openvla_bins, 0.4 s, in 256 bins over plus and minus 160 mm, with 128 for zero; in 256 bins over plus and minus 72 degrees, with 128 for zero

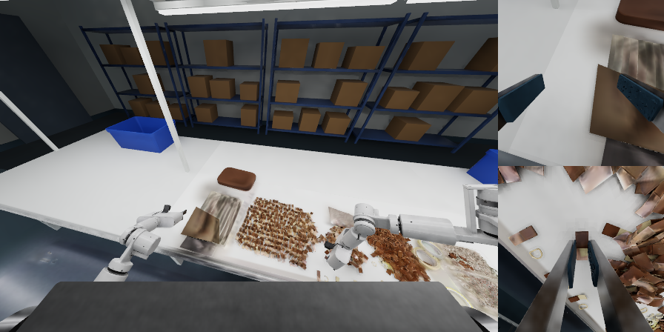R 401 462 691, -2 77 63, 68 -46 58, 14. L -416 260 791, -2 8 100, 100 2 2, 94. Base. Camera 830, 0 -78 -63

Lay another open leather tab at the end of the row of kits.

197 150 87 127 173 164 21 128 128 128 128 128 128 255 128 128 128
